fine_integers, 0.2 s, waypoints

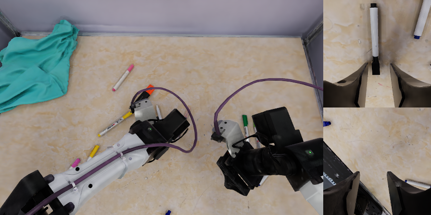R 210 -194 130, 3 46 -89, 73 -61 -29, 48. L 316 20 19, 39 16 -91, 37 -93 -1, 34. Camera 163 -17 747, 36 1 -93, 1 -100 -1
21039,-19416,13025,-24801,-10735,-2937,4793,31638,2043,1946,-29360,-5571,-6398,3384

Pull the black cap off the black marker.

21037,-19410,13027,-24797,-10734,-2938,4826,31133,2436,1122,-29245,-5628,-6293,3418
